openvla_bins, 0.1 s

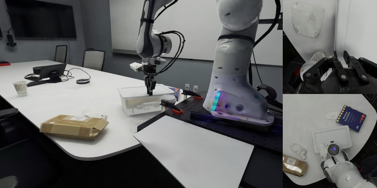R 49 -7 906, 2 94 35, -30 -32 90, 26. Camera 431, 0 -94 -33

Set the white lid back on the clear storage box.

128 128 128 128 128 127 156
